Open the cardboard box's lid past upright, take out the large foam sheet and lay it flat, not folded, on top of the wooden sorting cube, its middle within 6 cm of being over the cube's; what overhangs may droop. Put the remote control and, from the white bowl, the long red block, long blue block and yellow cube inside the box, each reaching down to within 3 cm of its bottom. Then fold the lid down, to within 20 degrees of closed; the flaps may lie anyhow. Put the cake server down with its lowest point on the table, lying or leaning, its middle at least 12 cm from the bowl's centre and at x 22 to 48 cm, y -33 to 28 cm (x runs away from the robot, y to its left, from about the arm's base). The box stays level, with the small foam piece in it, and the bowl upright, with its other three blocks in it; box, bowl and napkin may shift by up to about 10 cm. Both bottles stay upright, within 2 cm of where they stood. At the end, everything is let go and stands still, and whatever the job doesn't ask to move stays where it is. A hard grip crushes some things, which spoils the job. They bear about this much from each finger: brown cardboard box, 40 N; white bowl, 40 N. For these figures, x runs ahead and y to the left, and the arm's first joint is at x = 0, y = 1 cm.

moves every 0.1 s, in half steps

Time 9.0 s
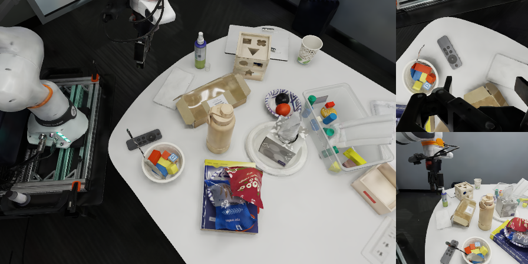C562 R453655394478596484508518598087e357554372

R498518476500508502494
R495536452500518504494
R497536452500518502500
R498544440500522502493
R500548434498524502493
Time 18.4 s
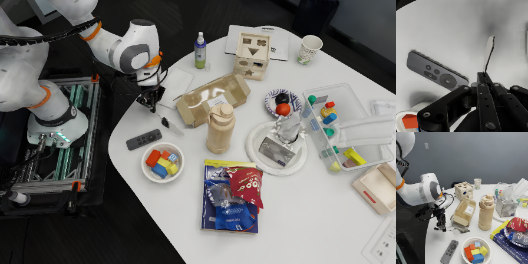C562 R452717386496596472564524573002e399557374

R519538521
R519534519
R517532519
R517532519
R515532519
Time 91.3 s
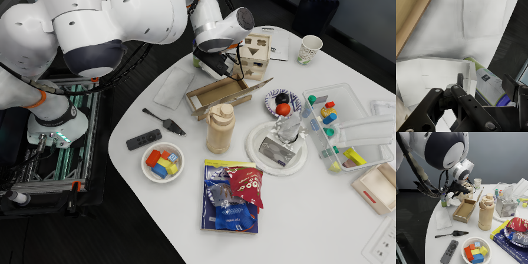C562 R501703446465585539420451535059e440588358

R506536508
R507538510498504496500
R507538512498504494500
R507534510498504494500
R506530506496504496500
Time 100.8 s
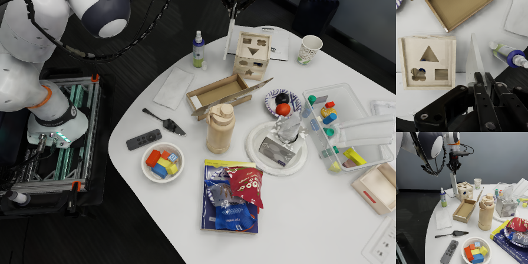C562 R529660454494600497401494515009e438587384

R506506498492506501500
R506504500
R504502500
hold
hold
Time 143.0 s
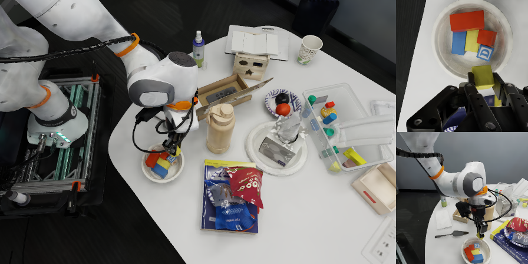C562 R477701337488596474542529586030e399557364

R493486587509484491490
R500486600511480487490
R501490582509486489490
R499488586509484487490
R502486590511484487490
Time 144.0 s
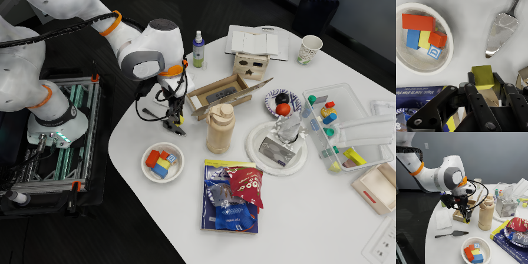C562 R480697365504598479523519595030e390554369

R509490580511484489490
R515490581511482489490
R525490583511480487490
R534490592511476485490
R525494575509482489490
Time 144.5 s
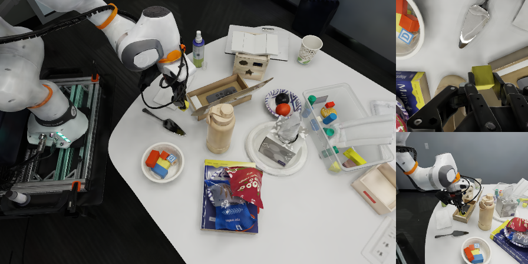C562 R485694381515598486509513599030e389554371

R535498574509482489490
R547500573511480487490
R561500580511476487490
R554504567509482491490
R564508564509482491490
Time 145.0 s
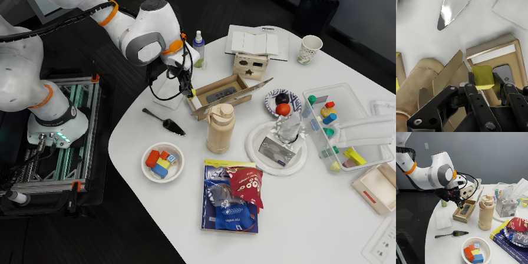C562 R491693392524597492496509600029e392555372

R574508565509480489490
R587510573511478487490
R570512560509482491490
R576514557509482491490
R584514557509480491490
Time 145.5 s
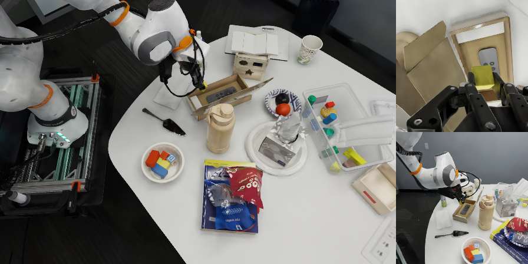C562 R502692401531595500483506598029e400557373

R594512562511478489490
R579512551509484491490
R583514549509484491490
R587514551509482489490
R598512556511480487490
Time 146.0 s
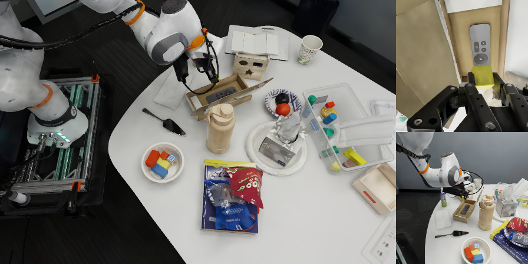C562 R515692409536593508471503596029e409561374

R581514547509484491490
R583520547509484491490
R587526551509482489490
R590526552511482489490
R579528547511484491490
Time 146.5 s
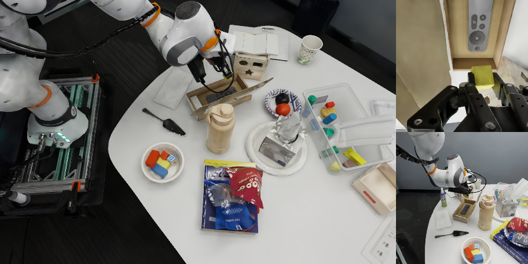C562 R527694416540590515459503591029e419567373

R560538536510490493490
R544546527508496495490
R531548522506498496490
R525546518
R523538517
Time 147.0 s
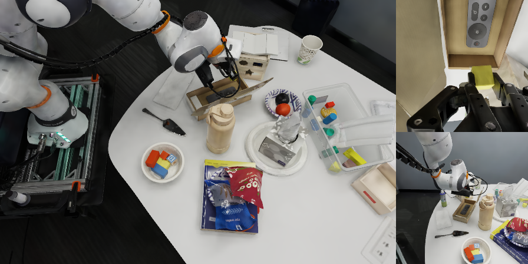C562 R532700418541589519456501590029e427573372

R521532515
R519530515
R519528515
R519528513
R517526513502498498490
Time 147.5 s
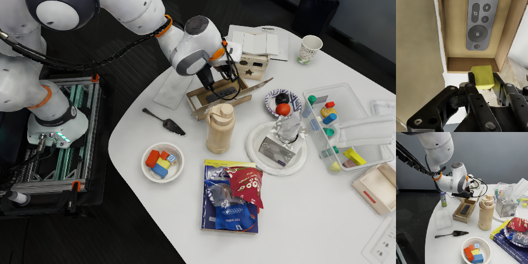C562 R533704419541589520456500590029e429575373

R517520511
R515514511
R515510511
R513508511
R513508509
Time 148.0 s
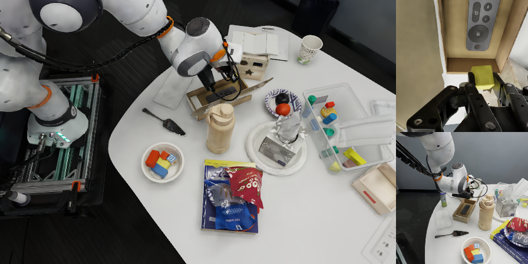C562 R534705419541589520455500589029e430576373

R511510509
R506508508
R504506506
hold
hold
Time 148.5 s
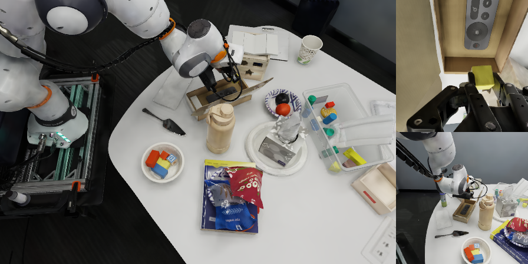C562 R535706421542588521455500589029e432578374

R500496498
R500496496
R498498498
R498498498
R496498498
R496498500
R496498500
R496498498
R496498498
R498498498
R498524498502502496490
R496546500504504494490
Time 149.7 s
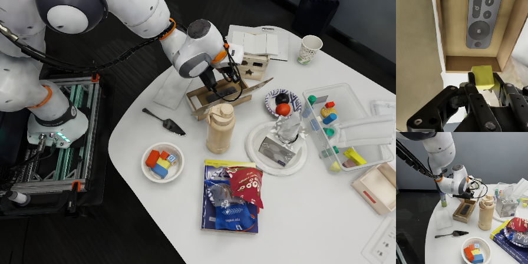C562 R536707420543588521455501589029e432578375

R496552502504504494490
R494562506
R496560506
R500554504
R504546504
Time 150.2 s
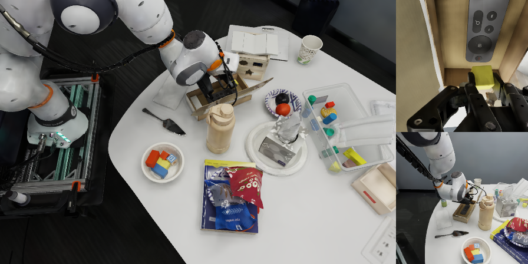C562 R534715420545587521456501590029e435582379

R508538503
R510530505
R510526507
R510528507
R510530507
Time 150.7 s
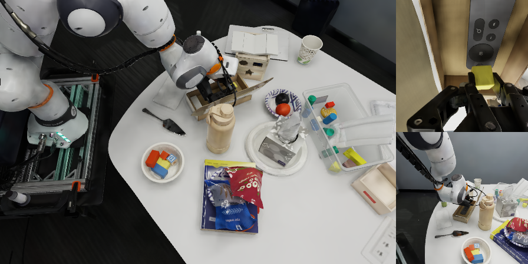C562 R534719419545587521456501590029e437585380

R510530507
R510526507
R510520507
R510514507
R510512507
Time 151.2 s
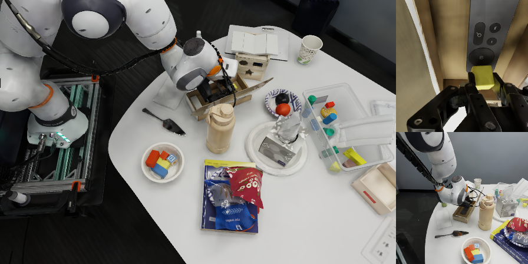C562 R534722420545587521456501590029e439587380

R508512505502500500514
R508512505502500500513
R504508504502500500513
R502504504502500500506
hold
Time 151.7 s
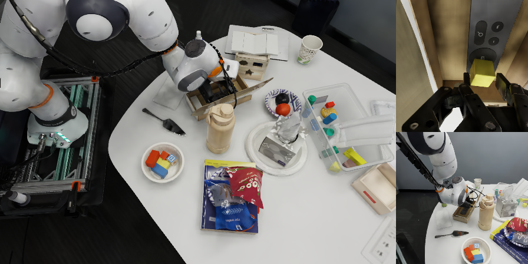C562 R535723420545587521456501590042e440589380

hold
hold
hold
hold
hold
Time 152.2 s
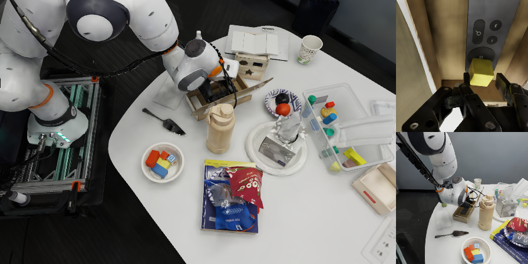C562 R535723421545587522456500590042e440589380

hold
hold
hold
hold
hold
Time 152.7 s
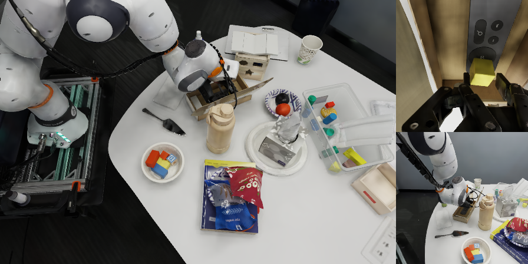C562 R536723420545586522456500590042e440589380

hold
R490464495
R481430491
R456400475498506504500
R427382457497510508500
R404402444495516512500
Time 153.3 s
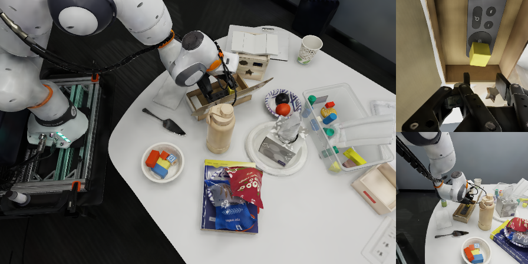C562 R534711419546586522458499591042e434581377

R390428435495520514500
R384456433495522516500
R406476446495518514500
R410482448495520514514
R412480447497522512514
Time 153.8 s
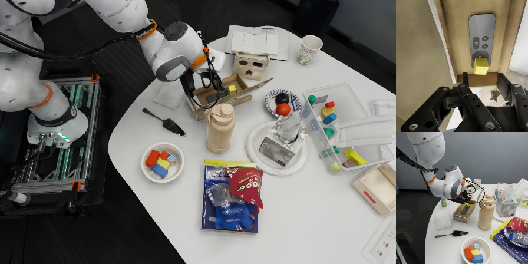C562 R519704409543589516468498595049e420568375

R406476444497524514511
R421478457497520512500
R419476453497520512500
R417474449497522512500
R408474444497524512500
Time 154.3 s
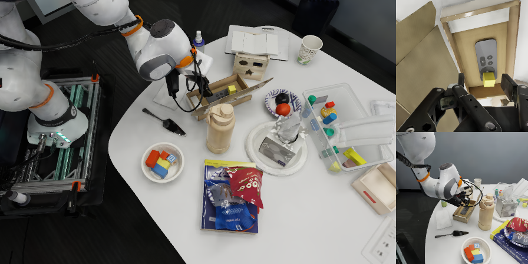C562 R507701401539592510480498598056e410562375

R425478455499520510500
R423476455499520510508
R421478449499522512508
R414478439499524514505
R429480452499518512500
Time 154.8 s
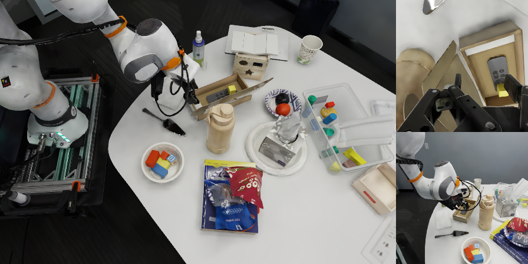C562 R495699391534594504493499600064e400557373

R429478450499518510500
R428480446499520510500
R422480437499524512500
R438482446501518510500
R438482442501518510508
